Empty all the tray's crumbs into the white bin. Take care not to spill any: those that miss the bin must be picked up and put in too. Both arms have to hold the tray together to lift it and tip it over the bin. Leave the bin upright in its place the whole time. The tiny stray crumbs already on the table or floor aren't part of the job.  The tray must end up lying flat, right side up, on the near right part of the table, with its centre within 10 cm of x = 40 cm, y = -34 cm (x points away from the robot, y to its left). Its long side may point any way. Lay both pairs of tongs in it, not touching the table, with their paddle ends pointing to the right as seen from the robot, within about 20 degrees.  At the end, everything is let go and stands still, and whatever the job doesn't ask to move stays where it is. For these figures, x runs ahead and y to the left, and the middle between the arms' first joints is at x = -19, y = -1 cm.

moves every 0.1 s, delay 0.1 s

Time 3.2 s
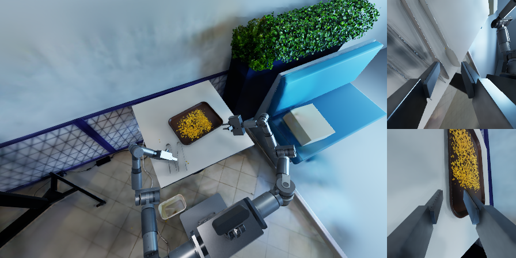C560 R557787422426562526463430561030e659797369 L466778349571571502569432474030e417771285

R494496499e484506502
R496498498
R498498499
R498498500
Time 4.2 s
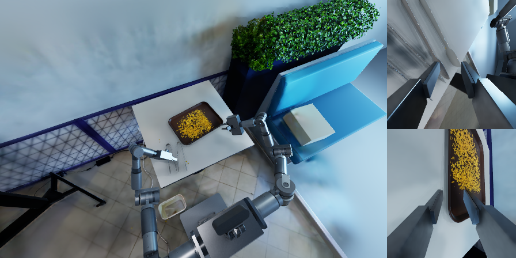C560 R554787422427563526461430559030e654797370 L466778349571570502569432474030e416771284

R498507502
R498507501e487512497
R498507502e484513497
R495507501
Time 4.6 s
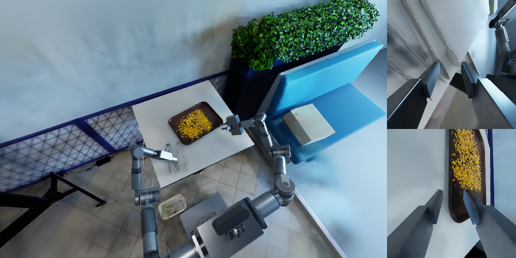C560 R554789423427563526461429559030e652800370 L466778349571571502569432474030e416771284

R496508502
R496507503
R497507503500500500495e489507498
R497506504500500500495e487508498
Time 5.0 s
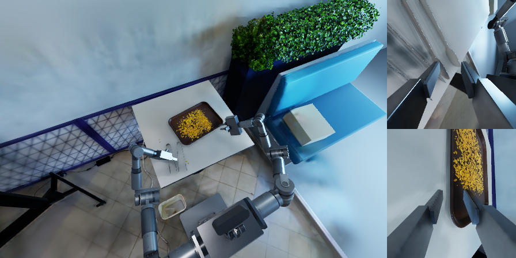C560 R553792424427563526461429559029e649802369 L466778349571571502569432474030e416771284

R495506503499500500491
R495507504499500500492
R496506505500500500492
R497506505500500500493
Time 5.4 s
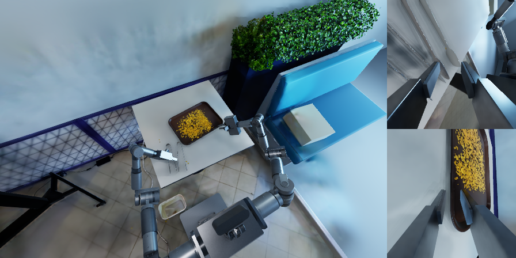C560 R551795426427563526461430559019e646804368 L466778349571570502569432474030e416771284

R497505503500500500494e489506498
R497505503e488507498
R496503501
R498503502
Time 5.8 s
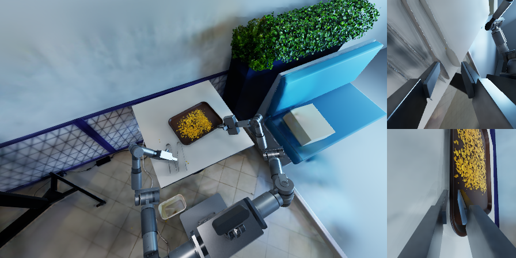C560 R550796427427563526461430559013e643806368 L466778349571570502569432474030e416771284

R499503502
R498503502
R498503502e491504498
R498502502e490505498
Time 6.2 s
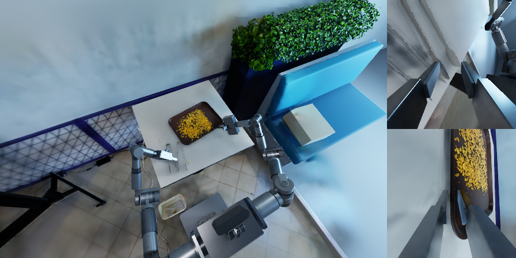C560 R550798428427563526461430559013e642807367 L466778349571570502569432474030e416771284

R497502501
R498503501
R499503501
R500500500
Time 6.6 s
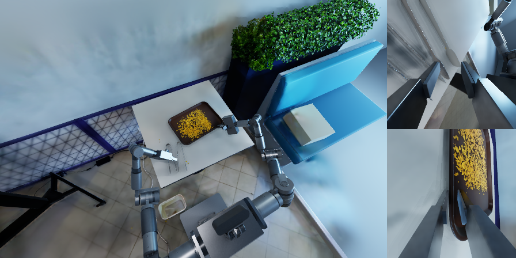C560 R549798429426562526461429559012e640808367 L466778349571570502569432474030e416771284

R500500500
hold
R500500500
R501499499
hold
R501499500500500500489
R501499499500500500489
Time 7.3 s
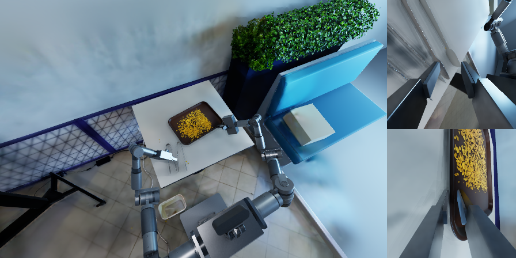C560 R549798429426563526461429559009e640808367 L466778349571570502569432474030e416771284

R500499499500500500495
R500499500500500500495
R500500500500500500495
hold
R508499499500498500495
R516498498500497500495
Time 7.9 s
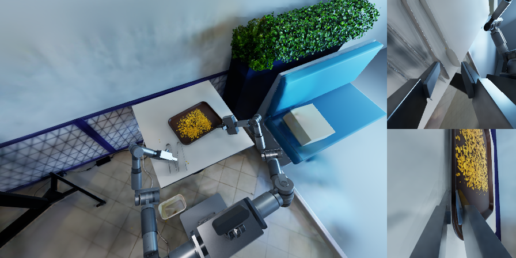C560 R549798428426563525460430559006e641808367 L466778349571570502569432474030e416771284

R526499499500496500495
R531500498500494500495
R539500497500492500495
R544500495500491500495
